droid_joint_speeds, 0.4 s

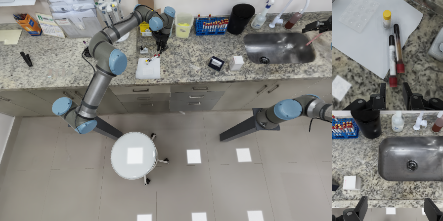R joints -73 -53 -112 -79 84 15, 363 -715 399, 47 2 -88, 2 -100 -1, 87. L joints -127 -149 -39 -100 94 195, 541 109 31, -20 27 -94, 80 60 0, 29. Camera -309 27 1039, 32 2 -95, 2 -100 -1

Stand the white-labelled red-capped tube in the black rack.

[0.00, 0.00, 0.00, 0.00, 0.00, 0.00, 0.00, 0.01, 0.01, -0.05, 0.04, -0.01, 0.01, 0.68]
